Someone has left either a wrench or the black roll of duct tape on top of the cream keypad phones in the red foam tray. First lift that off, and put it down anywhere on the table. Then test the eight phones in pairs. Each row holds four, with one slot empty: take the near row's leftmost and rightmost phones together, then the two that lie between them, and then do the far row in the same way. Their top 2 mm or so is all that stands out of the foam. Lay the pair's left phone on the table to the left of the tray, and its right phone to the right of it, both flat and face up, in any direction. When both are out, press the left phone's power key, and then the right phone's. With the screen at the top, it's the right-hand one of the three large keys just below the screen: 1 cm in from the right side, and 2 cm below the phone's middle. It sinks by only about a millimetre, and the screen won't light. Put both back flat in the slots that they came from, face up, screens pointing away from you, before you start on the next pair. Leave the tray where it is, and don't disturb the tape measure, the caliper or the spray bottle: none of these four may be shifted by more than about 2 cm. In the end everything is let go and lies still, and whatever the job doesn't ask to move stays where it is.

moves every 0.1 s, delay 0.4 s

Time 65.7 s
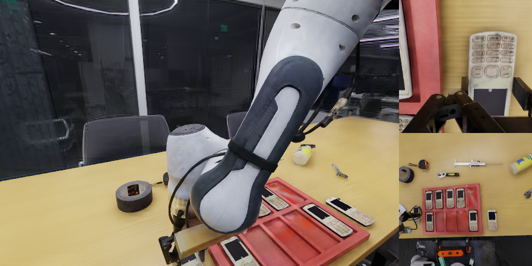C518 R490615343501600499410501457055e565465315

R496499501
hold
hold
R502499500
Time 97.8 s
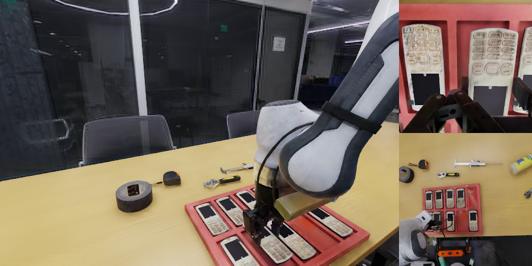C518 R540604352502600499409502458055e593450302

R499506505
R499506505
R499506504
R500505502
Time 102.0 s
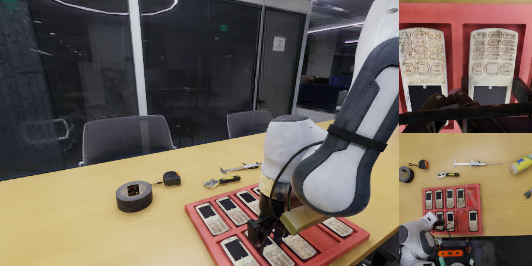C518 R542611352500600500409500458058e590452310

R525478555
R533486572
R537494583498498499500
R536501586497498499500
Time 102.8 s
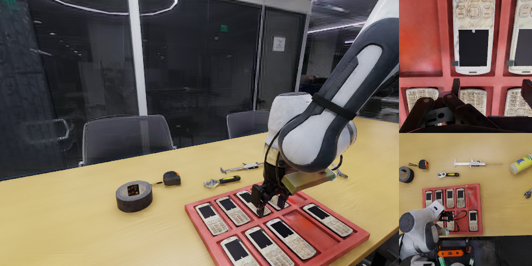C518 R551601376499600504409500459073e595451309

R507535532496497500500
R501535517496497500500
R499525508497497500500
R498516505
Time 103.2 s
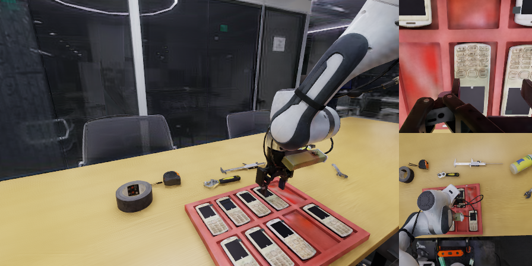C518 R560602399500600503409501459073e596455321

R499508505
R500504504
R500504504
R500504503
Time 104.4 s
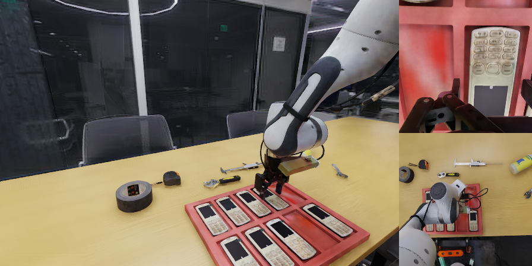C518 R562612406500600500410500457073e594462332

hold
hold
R501499499500501500468
R500499499500501500468
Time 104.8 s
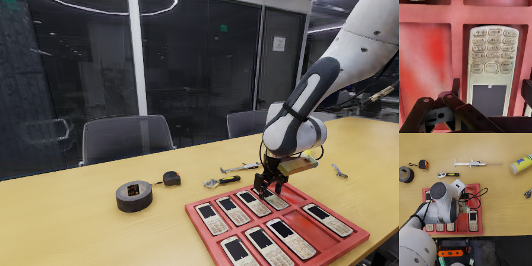C518 R561612406500600499410500457073e594462333

R500496499500501500470
R500493499500501500479
R499488497500500500487
R499482497500500500487
R510473502500500500487
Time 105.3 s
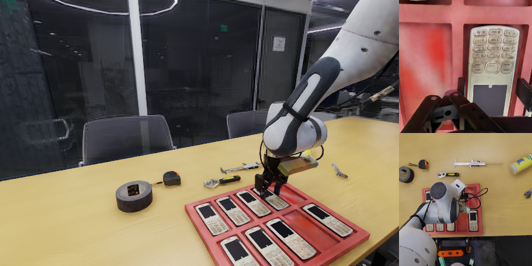C518 R561612406500600500410500457059e594462332

R521467506
R546470515
R564475523
R578484529
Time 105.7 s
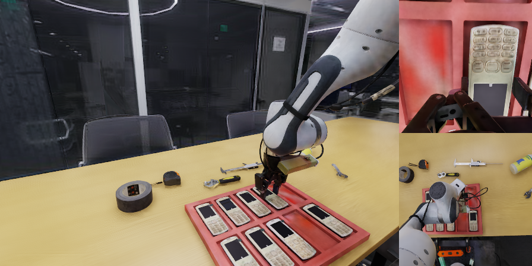C518 R561610407499600501410500457055e595461332

R584490533
R581498534
R576505535
R556518529
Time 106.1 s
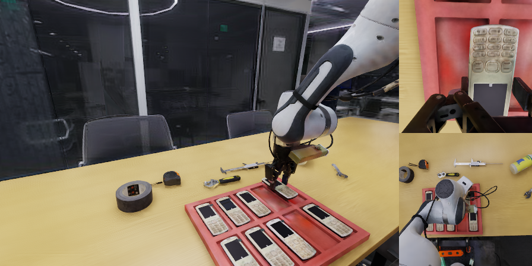C518 R574603413500600502410501457055e599459329

R538529523497500501490
R516533514497500501490
R502533510
R496526508
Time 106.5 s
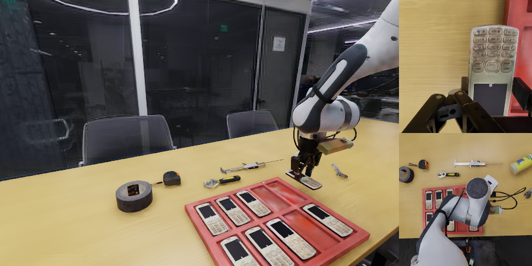C518 R601602423501600502410502457055e606461332

R496519507
R497510506
R497504506
R497501506
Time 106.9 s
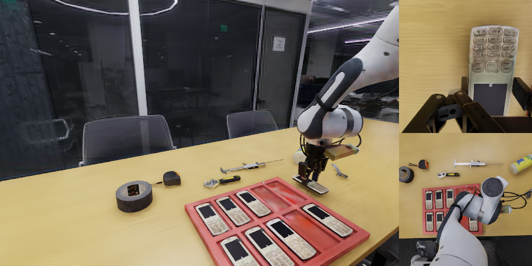C518 R609610426501600500410501457055e609466339

R497500505
R497500504
R497501504
R497501503
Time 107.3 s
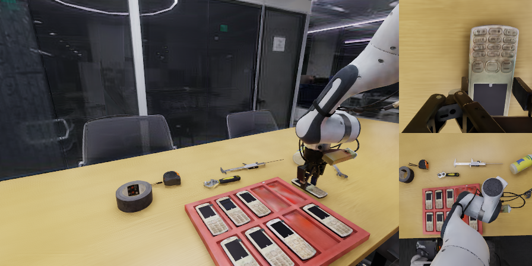C518 R609614426501600499410500457055e610468342

R499501503
hold
hold
hold
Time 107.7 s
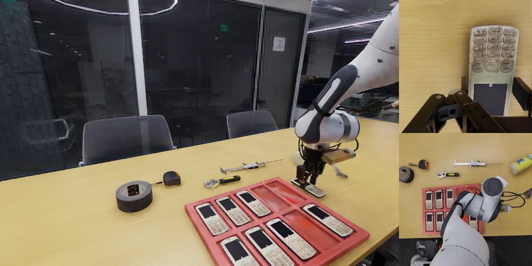C518 R608614427500600500410500457055e609468342

hold
hold
hold
hold
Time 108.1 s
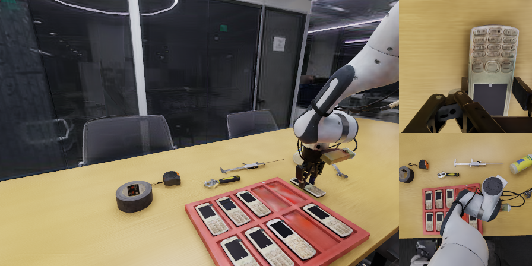C518 R608614428500600500410500457055e609469342

R500500499500500500518
R500500499500500500518
R499491499500500500518
R499482499500500500512
R484471491
R470463482
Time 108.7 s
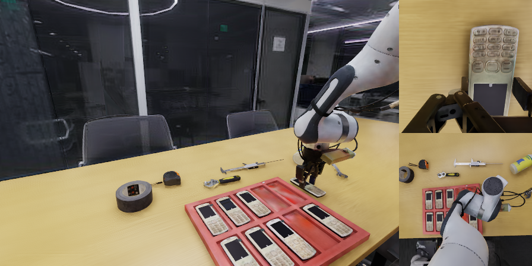C518 R608614428500600500410500457058e609469342

R446465468
R428470455
R418479446
R416486442
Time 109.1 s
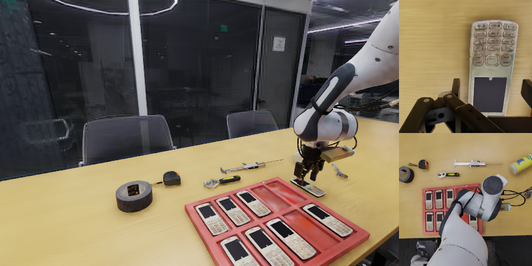C518 R607611429500600501410501457073e608467341

R420491442
R423493445
R426494448
R426494451
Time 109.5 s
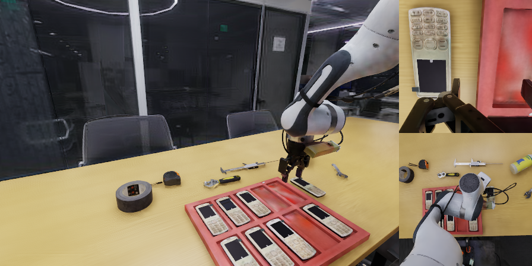C518 R585605421499600501410499456073e602462334

R426494452
R426494454
R426494455
R426495456
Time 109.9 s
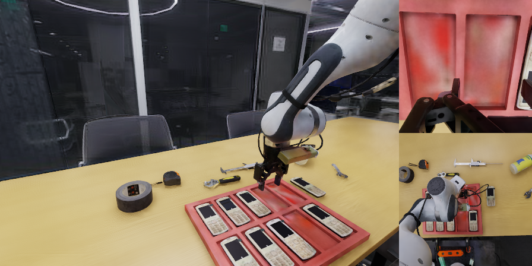C518 R558604407499600498410498456073e594460328

R427498459
R428502462
R442513471
R455522479
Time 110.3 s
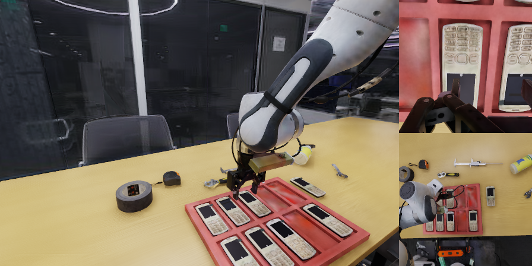C518 R532603393499600499410498456073e586459325

R476527490500501497500
R490529499
R498521504
R501512505
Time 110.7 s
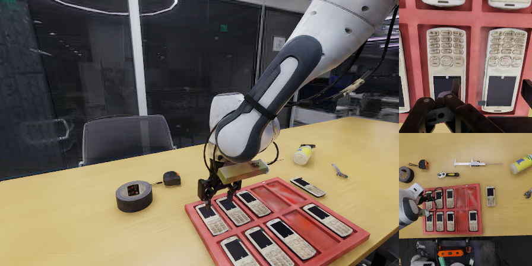C518 R510603380498600500410498456073e579461323

R501505505
R501500503
R501499503
R501500502
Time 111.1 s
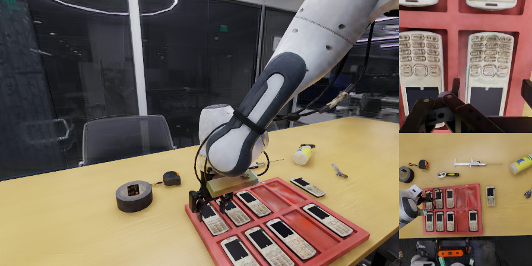C518 R505611378499600499410499456073e574465326

hold
hold
hold
hold
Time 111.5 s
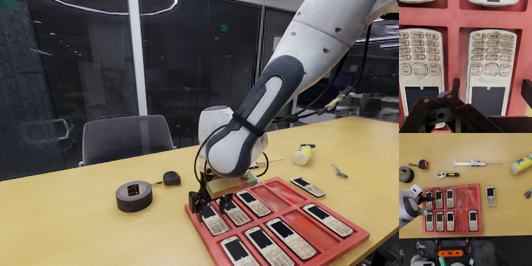C518 R505611379499600499410499456073e574466327

R501501500
R500501501499501500500
hold
hold
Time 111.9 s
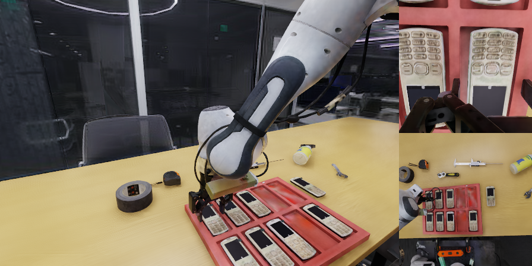C518 R505611379500600500410500457073e574466327

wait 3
R500500499499500500468
R500500498499500500468
R500498498499500500470
R500494498499500500479
R500489498500500500487
R500483499500500500487
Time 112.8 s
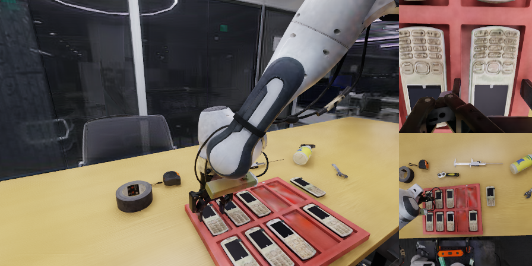C518 R506612380500600500410500457067e574466328

R494474495500500500487
R489466492
R468467482
R451471473
